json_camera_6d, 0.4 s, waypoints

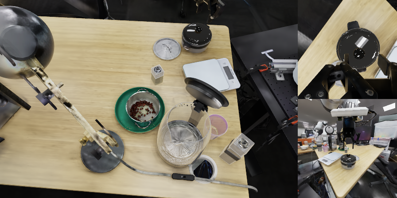R 213 -322 859, 0 44 90, 58 73 -36, 58. Camera 772, 0 -46 -89
{"arm": {"position": [0.213, -0.322, 0.859], "rotation": [0.816, -0.521, 0.251, 0.579, 0.733, -0.359], "gripper": 0.058}}

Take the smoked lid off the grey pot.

{"arm": {"position": [0.205, -0.314, 0.862], "rotation": [0.815, -0.513, 0.271, 0.580, 0.726, -0.369], "gripper": 0.059}}
